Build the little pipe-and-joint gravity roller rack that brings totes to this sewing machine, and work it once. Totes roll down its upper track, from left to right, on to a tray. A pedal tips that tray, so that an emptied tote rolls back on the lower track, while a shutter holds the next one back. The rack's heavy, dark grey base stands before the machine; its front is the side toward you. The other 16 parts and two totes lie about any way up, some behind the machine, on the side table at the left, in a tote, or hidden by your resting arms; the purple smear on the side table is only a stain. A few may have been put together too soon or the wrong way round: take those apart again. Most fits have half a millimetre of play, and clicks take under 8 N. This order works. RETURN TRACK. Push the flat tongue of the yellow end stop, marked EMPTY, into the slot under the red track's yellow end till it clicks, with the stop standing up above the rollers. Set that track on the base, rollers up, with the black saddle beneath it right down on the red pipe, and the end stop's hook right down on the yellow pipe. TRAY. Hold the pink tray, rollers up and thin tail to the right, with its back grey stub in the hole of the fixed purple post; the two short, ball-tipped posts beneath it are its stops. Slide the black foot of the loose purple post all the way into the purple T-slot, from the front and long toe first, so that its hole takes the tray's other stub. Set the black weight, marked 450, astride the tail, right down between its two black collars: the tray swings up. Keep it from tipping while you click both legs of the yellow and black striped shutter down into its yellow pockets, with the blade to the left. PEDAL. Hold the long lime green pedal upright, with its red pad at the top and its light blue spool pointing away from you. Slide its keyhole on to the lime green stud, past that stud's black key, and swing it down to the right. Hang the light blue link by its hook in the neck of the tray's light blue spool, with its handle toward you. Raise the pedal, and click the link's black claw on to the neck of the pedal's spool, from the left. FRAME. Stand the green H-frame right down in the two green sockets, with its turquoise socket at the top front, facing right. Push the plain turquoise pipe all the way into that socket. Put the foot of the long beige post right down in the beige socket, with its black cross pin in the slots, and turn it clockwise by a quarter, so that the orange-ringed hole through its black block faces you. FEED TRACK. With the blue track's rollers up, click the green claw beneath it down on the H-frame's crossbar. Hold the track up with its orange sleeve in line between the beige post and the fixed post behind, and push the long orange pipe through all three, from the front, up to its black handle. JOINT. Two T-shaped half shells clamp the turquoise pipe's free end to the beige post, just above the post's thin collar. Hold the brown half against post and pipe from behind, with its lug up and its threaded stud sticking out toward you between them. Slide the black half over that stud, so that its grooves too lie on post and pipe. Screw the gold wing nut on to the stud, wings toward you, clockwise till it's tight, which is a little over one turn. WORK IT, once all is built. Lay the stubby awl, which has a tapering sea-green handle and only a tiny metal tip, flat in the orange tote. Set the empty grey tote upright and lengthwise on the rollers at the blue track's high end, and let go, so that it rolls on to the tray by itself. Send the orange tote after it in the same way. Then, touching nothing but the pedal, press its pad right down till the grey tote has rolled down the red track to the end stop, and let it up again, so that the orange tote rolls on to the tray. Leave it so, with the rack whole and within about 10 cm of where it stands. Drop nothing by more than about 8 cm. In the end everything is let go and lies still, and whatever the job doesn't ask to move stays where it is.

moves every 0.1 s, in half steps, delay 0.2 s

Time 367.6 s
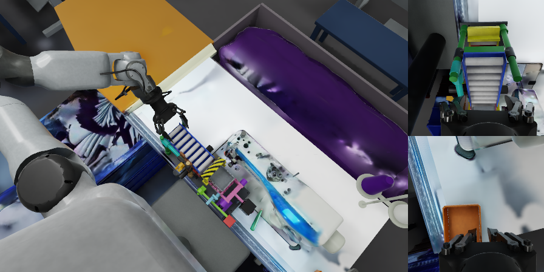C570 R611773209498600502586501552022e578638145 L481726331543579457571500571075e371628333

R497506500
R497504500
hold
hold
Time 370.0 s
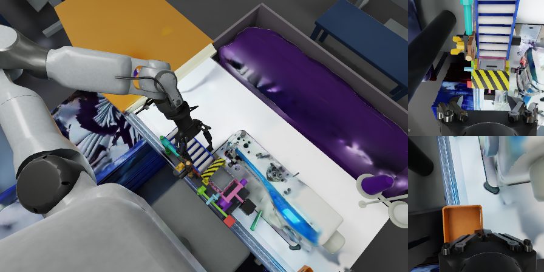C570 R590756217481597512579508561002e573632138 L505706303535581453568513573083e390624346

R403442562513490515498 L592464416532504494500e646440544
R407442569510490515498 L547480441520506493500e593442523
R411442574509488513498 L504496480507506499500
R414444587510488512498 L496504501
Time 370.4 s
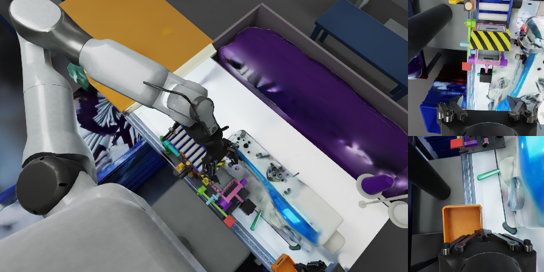C570 R569744228469593518574512566002e573631137 L521698288535587465567503574083e411618355

R418446591511488509498 L502502499
R423448598511488509498 Le510462497
R425450603512490508498 Le513452494
R433452610514492507498 L498502507
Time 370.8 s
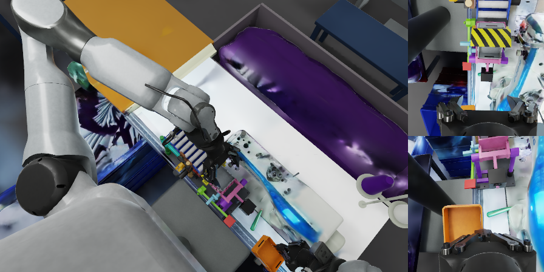C570 R552734246459589521568514572002e577634144 L521698288534587464567504574083e414614355

R436450610512494505498
R444450613511496501498 Le509458492
R445450618514496498498e540500592 Le513446491
R447450619513498494498e536492601 L500502506
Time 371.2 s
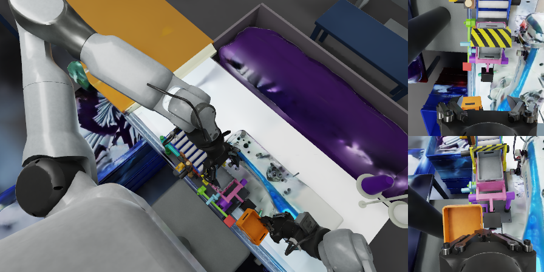C570 R540725267456586526566511574002e585637159 L521699288534587464567504574083e416609355

R450452611511502491498
R464466568507498496498 Le509466492
R483488520 Le509466492
hold
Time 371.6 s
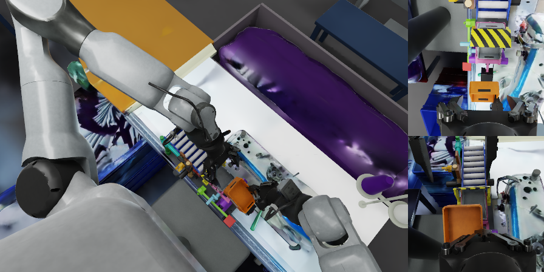C570 R531716287459585533567503574002e590636174 L521699288534587464567504574083e417604354

hold
hold
hold
hold
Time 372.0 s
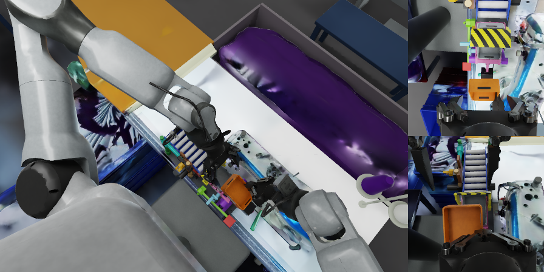C570 R531716287459585533567503574002e591636176 L521699289534587464567504574083e418602353

hold
hold
hold
L503512495
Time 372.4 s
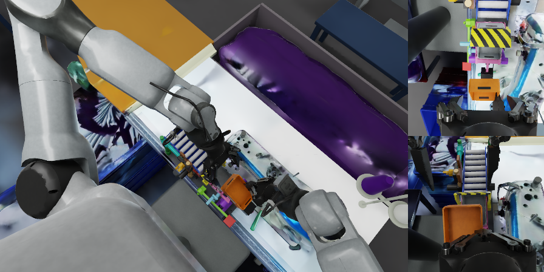C570 R531716288459585533567503575002e591636176 L521699289534587464567504574083e419602353

L508524491500500497500
L507532486
L507532486e541482499
L508528488e544476496
L508526493
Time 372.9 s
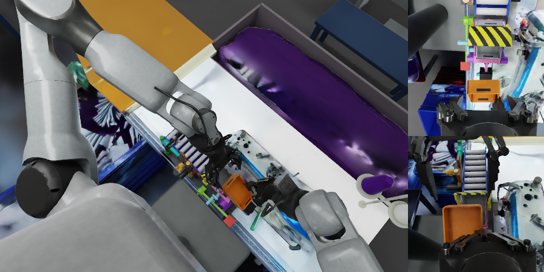C570 R531716288459585533567503575002e591636176 L523705286536586464567503574083e424602354

L505522493
L503518492
L503512495e519488497
L502506496e516484494
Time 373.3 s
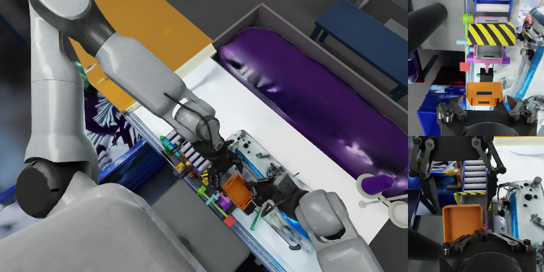C570 R531716288459585533567503575002e591636176 L525709285535587465567503574083e430600354

hold
hold
hold
hold
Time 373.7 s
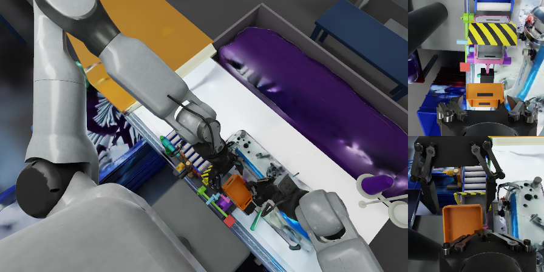C570 R531716288459585533567503575002e591636176 L525709284535587465567503574083e432599354

L500500500500500500460
L500500500500500500460
L500500500500500500460
L500500500500500500460
L500500500500500500460
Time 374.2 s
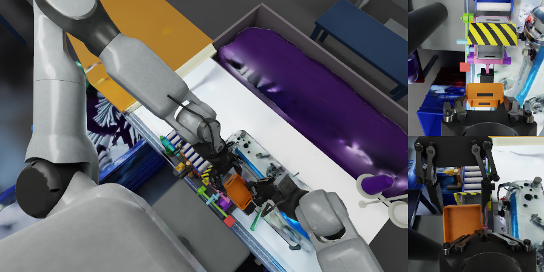C570 R531716288459585533567503575002e591636176 L525709284535587465567503574068e432599354

L500500500500500500460
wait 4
R500500500500500500516
R500500500500500500516
R500500500500500500513
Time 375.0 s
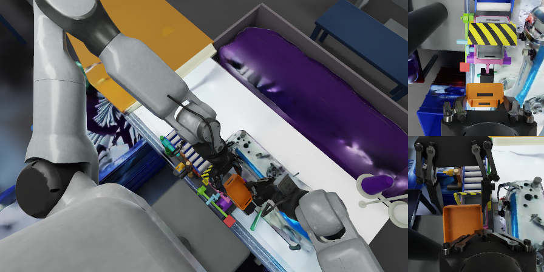C570 R531716288459585533567503575004e591636176 L525709284535587465567503574068e432599354

hold
hold
hold
hold
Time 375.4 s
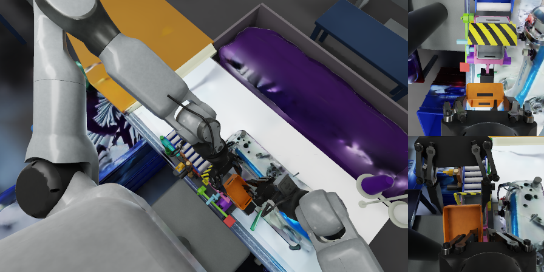C570 R531716288459585533567503575017e591635176 L525709284535587465567503574068e432599354

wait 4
R505490496500500500522
R508480493502500499522
R521458485502500499515
R529442478e494446463
R553456454502492480500e489432454
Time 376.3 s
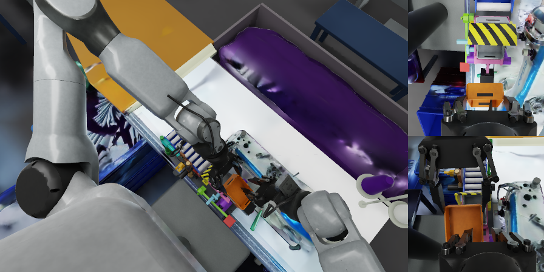C570 R532712285458585532566504575038e591632173 L525709284535587465567503574068e432599354

R568480426500480460500
R568498413499470453500
R564508411498464452500
R555522413497460453500
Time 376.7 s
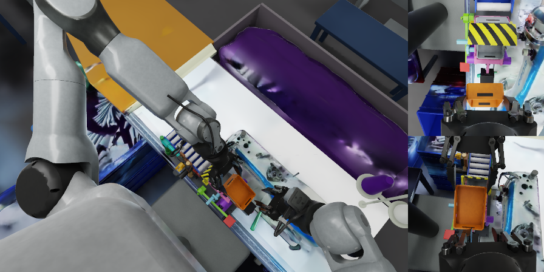C570 R546708270478594526550487586039e588623163 L525709284535587465567503574068e432599354

R549530419496458456500e479480454
R537544429492456462500e486484475
R532552439490454464500
R518558456487448469500
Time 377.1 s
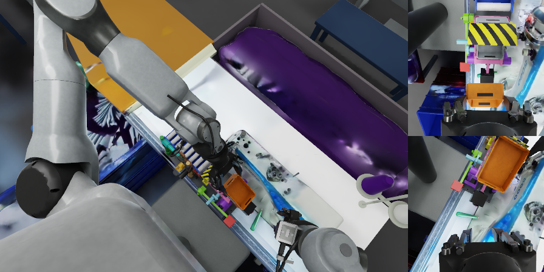C570 R556715256500598521519480596039e585620157 L525709284535587465567503574068e432599354

R501558465484446475500
R489544481487442479500
R477532488489440484500
R469526498491440484500
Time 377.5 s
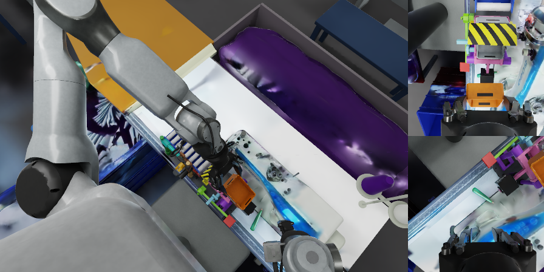C570 R560725250514598516475488596039e586618160 L525709284535587465567503574068e432599354

R463526503497440484500
R458560507504440483500
R457592505508444482500
R456620495504454486500
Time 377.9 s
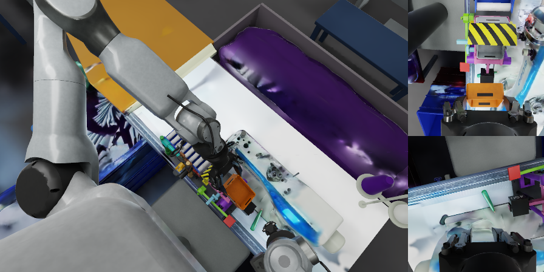C570 R556733254522594526432496573039e590620172 L525709284535587465567503574068e432599354

R465632499504464489500
R473628502505472490500
R476620502503476492500
R482572497499486496500e501542557
